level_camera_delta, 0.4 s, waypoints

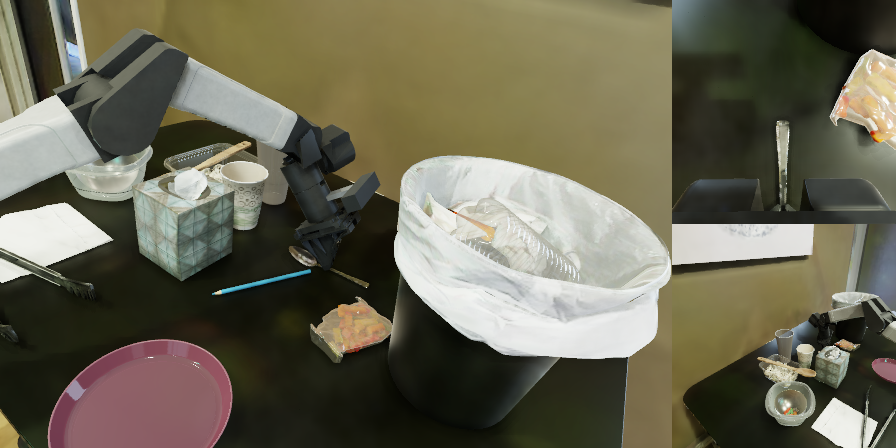R 52 460 593, 56 80 -21, -39 3 -92, 4. Camera 474, 8 53 84, 99 -15 0

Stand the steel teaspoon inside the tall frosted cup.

R492460482501481499496
